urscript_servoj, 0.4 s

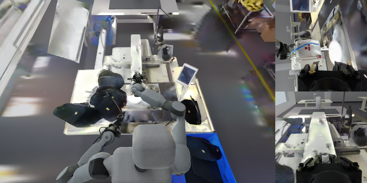R joints 17 77 -59 63 101 -9 54, 827 -6 290, 90 -3 -43, -3 -100 0, 21. L joints 76 -40 -11 -135 58 19 32, 431 124 217, 82 -39 -42, -38 18 -91, 44. Camera -83 27 1441, 52 -2 -86, -2 -100 1
servoj([0.3035, 1.3502, -1.0334, 1.0953, 1.7611, -0.1539, 0.9471]) # right
rq_move(195) # right
servoj([1.3196, -0.7060, -0.1874, -2.3597, 1.0170, 0.3312, 0.5542]) # left
rq_move(129) # left

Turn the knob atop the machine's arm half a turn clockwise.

servoj([0.3024, 1.3563, -1.0316, 1.0901, 1.7619, -0.1507, 0.9562]) # right
rq_move(220) # right
rq_move(127) # left
